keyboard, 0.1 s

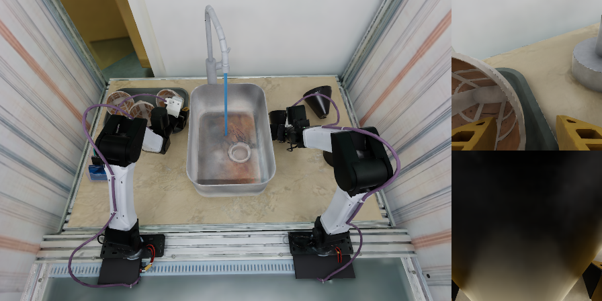R 233 819 542, -6 82 57, 99 11 -6, 93. L -201 798 666, 24 27 93, 94 15 -29, 40. Camera 849, -1 87 49, 100 1 0

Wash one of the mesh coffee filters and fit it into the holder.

R> d1 L> x1
